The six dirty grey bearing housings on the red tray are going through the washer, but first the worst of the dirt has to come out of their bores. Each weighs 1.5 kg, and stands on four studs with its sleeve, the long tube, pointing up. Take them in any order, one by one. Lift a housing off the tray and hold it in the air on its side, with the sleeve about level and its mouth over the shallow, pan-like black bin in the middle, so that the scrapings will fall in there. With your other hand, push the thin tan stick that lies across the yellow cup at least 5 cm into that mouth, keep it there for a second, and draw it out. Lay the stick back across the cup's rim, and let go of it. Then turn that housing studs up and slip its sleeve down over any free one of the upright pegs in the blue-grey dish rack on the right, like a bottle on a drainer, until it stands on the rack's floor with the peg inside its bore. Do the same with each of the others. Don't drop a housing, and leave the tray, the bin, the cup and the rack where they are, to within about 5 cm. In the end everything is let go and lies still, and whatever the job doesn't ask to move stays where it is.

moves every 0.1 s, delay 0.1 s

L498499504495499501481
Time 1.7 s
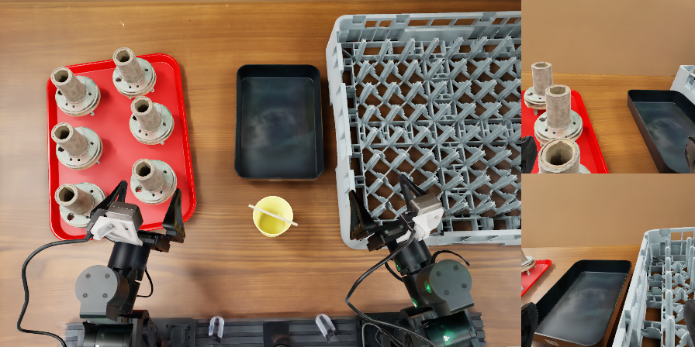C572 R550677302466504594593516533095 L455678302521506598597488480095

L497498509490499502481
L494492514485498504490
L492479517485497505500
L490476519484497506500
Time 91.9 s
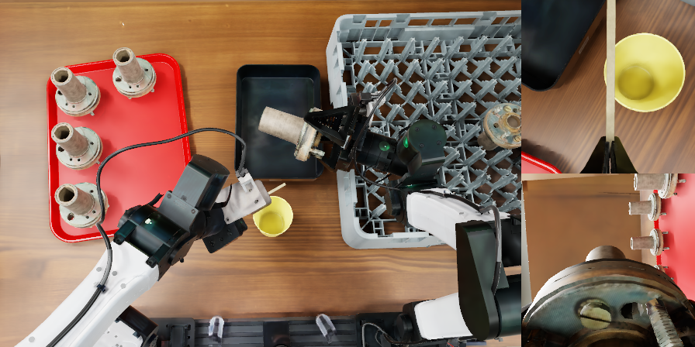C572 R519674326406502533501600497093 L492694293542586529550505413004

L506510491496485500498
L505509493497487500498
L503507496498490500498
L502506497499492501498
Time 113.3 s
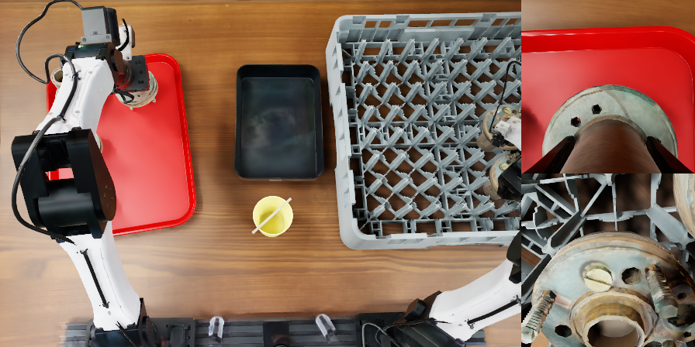C572 R623701310498600494575506566096 L432713371498592539599497511046

R503494507505499497500 L500480503505500500490
R503487507506499496500 L500471503507500500490
R504479506508499495500 L500461502509500501490
R504471506510499493500 L500452503511500501490
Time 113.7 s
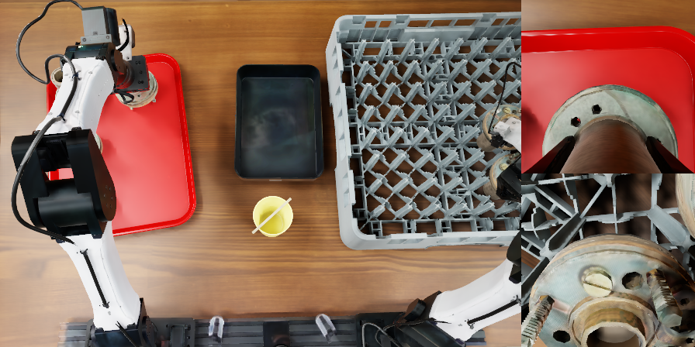C572 R623702310498600494575506566096 L432713371498592540599497510046

R504464507512499492500 L500442503513500501490
R503455506514499490500 L500438505514500501490
R503450506514499490500 L500435507515500501490
R503452505514499490500 L500432510516500501490
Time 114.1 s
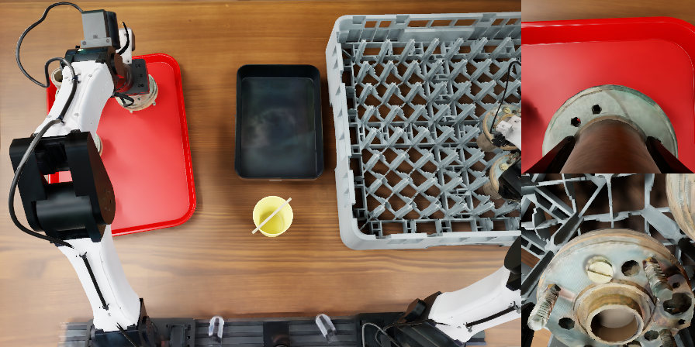C572 R622698310500600498575501566096 L432713369498592539599498510046

R508459510514499489500 L499430511516500501490
R510467511512499490500 L499429512517500501490
R511474510510500491500 L499429512517500501490
R511476511509500491500 L499430513517500501490
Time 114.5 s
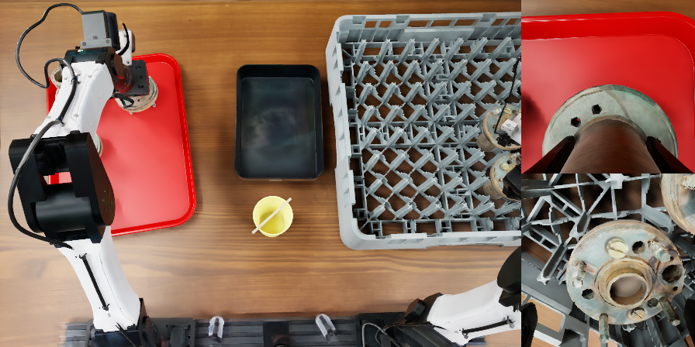C572 R621691309502600503575496567096 L432713368498592538599498510046

R511477510508500491500 L499430514517500501490
R511477510509500491500 L499430514517500501490
R512477510509500491500 L499430514517500501490
R511473510509500491500 L499431514517500501490
R510473509509500491500 L499436514516500501490
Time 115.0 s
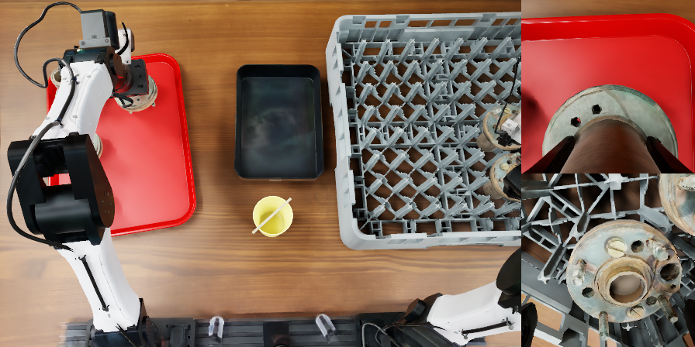C572 R621690309503600505574494567096 L432710369498592540599498510046

R509476508508500492500 L499445512514499501490
R509478507507500493500 L499459511511499501490
R509479507507500493500 L499473509508499500490
R509480507506500493500 L499485508505500500490
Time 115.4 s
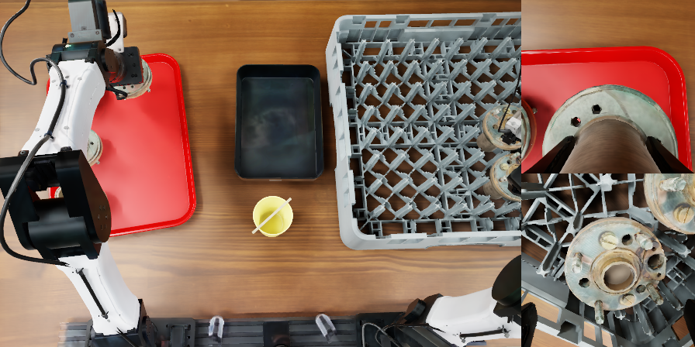C572 R621686309507599509574489566096 L432698370497588548599498511046

R508483507505500494500 L500493505
R509485507505500494500 L500496504
R509486507505501494500 L499497503
R509486507504501495500 L499497503
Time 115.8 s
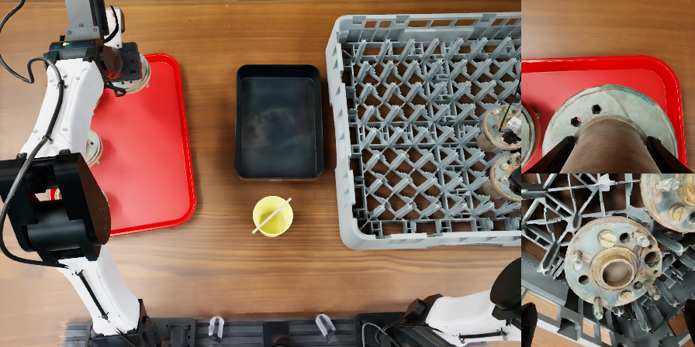C572 R621685309508599511574487566096 L432696371497586550599497511046

R508487507504501495500 L500498502
R509487507504500495500
R508488506504500495500
R506490504503500496500
